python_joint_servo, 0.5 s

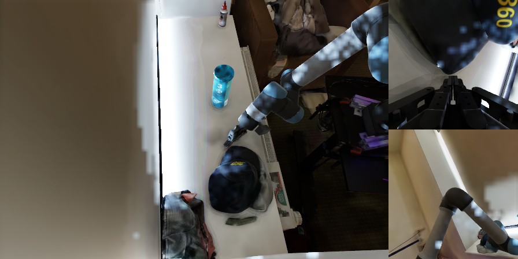R joints -190 -44 111 -189 -56 -132, 689 160 27, 53 48 -70, 52 47 71, 2. Camera 800 591 975, 3 -45 -89, -100 -8 0
arm.servo_j([-3.307, -0.761, 1.937, -3.306, -0.981, -2.297])
arm.gripper.move(0.002)

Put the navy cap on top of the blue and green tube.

arm.servo_j([-3.292, -0.778, 2.012, -3.372, -0.990, -2.279])
arm.gripper.move(0.001)
